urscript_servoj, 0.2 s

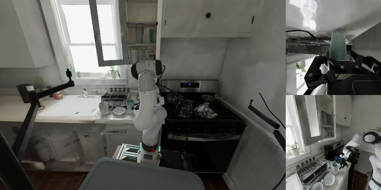R joints 51 13 -50 -145 90 100 -152, 423 243 92, 4 95 -32, -100 4 0, 88. Camera -655 -66 705, 90 17 -39, 18 -98 0
servoj([0.8875, 0.2287, -0.8647, -2.5238, 1.5654, 1.7443, -2.6481])
rq_move(3)

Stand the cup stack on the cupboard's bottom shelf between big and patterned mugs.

servoj([0.9138, 0.2889, -0.8087, -2.4868, 1.6418, 1.7684, -2.6490])
rq_move(1)
